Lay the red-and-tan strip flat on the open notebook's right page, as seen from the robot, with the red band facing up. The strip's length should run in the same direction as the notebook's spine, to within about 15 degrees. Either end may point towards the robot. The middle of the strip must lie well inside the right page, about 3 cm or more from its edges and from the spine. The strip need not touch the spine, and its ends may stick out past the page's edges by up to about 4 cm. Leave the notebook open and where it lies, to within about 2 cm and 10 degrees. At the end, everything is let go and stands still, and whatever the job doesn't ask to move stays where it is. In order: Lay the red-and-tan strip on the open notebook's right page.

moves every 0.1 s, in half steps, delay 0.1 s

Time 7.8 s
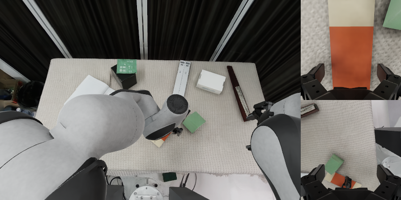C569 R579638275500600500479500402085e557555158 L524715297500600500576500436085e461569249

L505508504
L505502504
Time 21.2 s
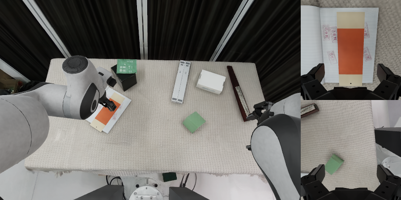C569 R579638275500600500479500402085e557555158 L451691317500600500585500447085e440552230

hold
hold
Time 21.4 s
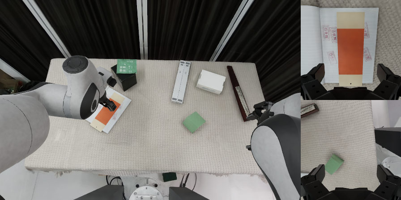C569 R579638275500600500479500402085e557555158 L451692317500600500585500447085e440553230

hold
hold
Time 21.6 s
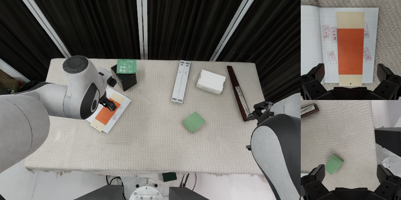C569 R579638275500600500479500402085e557555158 L451692317500600500585500447085e440553230

hold
hold
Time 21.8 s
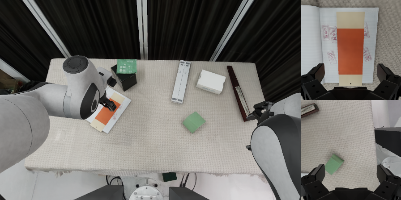C569 R579638275500600500479500402085e557555158 L451692317500600500585500447085e440553230

hold
hold
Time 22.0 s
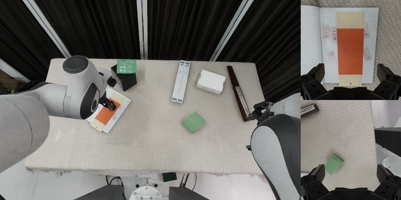C569 R579638275500600500479500402085e557555158 L451692317500600500585500447085e440553230

hold
hold
